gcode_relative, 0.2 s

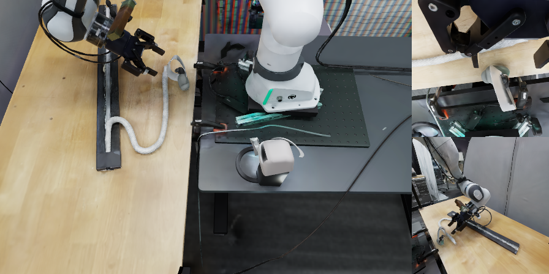R 341 -41 91, -84 11 -53, -13 -99 0, 81. Camera 145 596 867, 4 -45 -89, -100 -8 0

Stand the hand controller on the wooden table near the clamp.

M2
